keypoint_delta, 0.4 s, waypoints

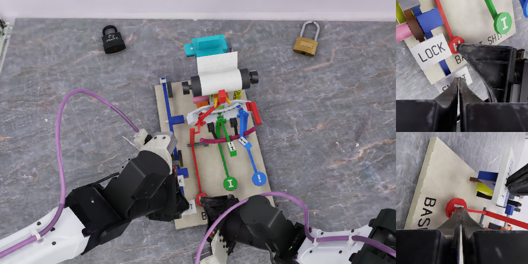R 5 824 213, -82 49 30, -36 -84 40, 0. L -37 767 202, 50 76 42, 87 -46 -20, 0. Camera 868, -1 91 42, 100 1 0

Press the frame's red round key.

R499486503501500500500500500
